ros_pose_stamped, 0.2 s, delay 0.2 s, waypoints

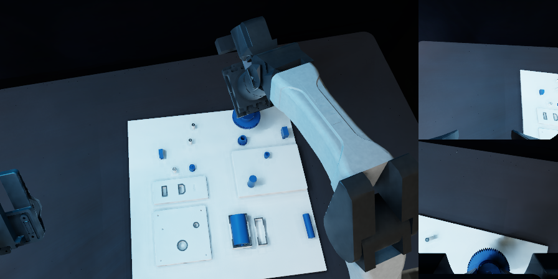R 509 -174 80, 42 6 -91, 12 -99 0, 30. L 339 247 244, 77 -1 -64, 0 -100 1, 73. Camera 152 -4 769, 41 -10 -91, -23 -97 0
right_pose: {position: {x: 0.5088, y: -0.1740, z: 0.0800}, orientation: {x: -0.975, y: -0.061, z: -0.215, w: 0.015}}
right_gripper: {position: 0.0298}
left_pose: {position: {x: 0.3387, y: 0.2472, z: 0.2443}, orientation: {x: 0.906, y: 0.003, z: 0.424, w: 0.005}}
left_gripper: {position: 0.0733}

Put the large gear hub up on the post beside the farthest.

right_pose: {position: {x: 0.4984, y: -0.1014, z: 0.0936}, orientation: {x: -0.976, y: -0.040, z: -0.215, w: 0.008}}
right_gripper: {position: 0.0169}
left_pose: {position: {x: 0.3386, y: 0.2472, z: 0.2440}, orientation: {x: 0.906, y: 0.002, z: 0.423, w: 0.005}}
